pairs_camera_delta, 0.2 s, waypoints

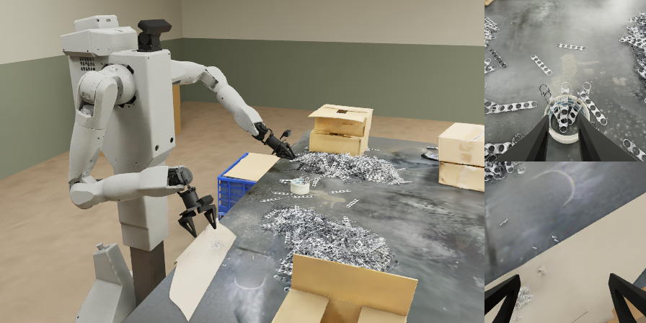R -137 249 1560, 42 89 -14, -73 24 -64, 89. L 252 -21 2162, 76 61 -21, -47 30 -83, 28. Base. Camera 893, 0 -94 -34

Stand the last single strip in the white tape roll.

done
